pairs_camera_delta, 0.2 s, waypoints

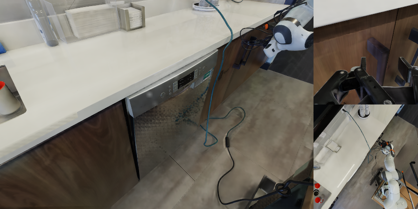R 639 -412 1016, -20 -34 92, 98 -15 16, 54. Camera 296, 1 -73 -68

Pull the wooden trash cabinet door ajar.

position x=+1 y=-8 z=+30 rotation rx=+0.2 ry=-0.9 rz=-0.2 grip=-4
